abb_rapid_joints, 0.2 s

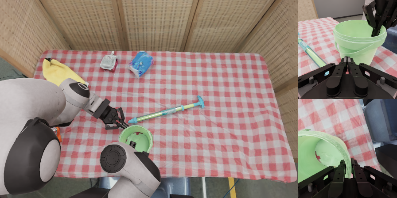R joints 9 -2 41 -157 -4 157 117, 263 52 92, 5 -2 -100, -95 31 -5, 10. L joints -7 31 11 -125 -56 98 118, 399 91 69, -42 -80 -44, -88 47 -3, 1. Camera 243 -29 861, 36 2 -93, 7 -100 1
T_ROB_R: MoveAbsJ [9.4,-1.5,40.7,-156.9,-4.4,156.7,116.9], vmax, fine, tool0;
T_ROB_R: g_MoveTo 10.2;
T_ROB_L: MoveAbsJ [-7.0,31.4,11.0,-125.2,-56.2,98.4,118.5], vmax, fine, tool0;
T_ROB_L: g_MoveTo 1.5;

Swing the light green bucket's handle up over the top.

T_ROB_R: g_MoveTo 0.5;
T_ROB_L: MoveAbsJ [-6.9,31.2,11.1,-124.9,-55.6,96.8,116.5], vmax, fine, tool0;
T_ROB_L: g_MoveTo 0.2;
